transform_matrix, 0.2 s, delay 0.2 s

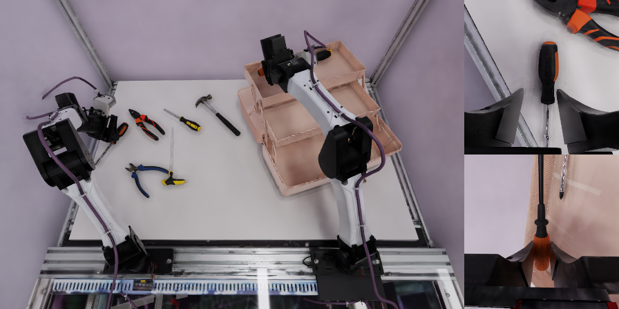R 588 -104 228, 81 -21 -54, -58 -36 -73, 24. L 455 498 35, 56 -22 -80, -40 -92 -2, 54. Camera -126 11 858, 51 2 -86, 1 -100 -2
right matrix: 0.041 -0.579 0.814 0.588 -0.909 -0.361 -0.210 -0.104 0.415 -0.731 -0.541 0.228; gripper: 0.024
left matrix: 0.729 -0.396 0.558 0.455 -0.330 -0.918 -0.219 0.498 0.599 -0.024 -0.800 0.035; gripper: 0.054

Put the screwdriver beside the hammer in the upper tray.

right matrix: 0.057 -0.590 0.806 0.590 -0.905 -0.372 -0.208 -0.102 0.422 -0.717 -0.555 0.214; gripper: 0.043
left matrix: 0.747 -0.396 0.535 0.451 -0.319 -0.918 -0.234 0.489 0.584 0.004 -0.812 0.016
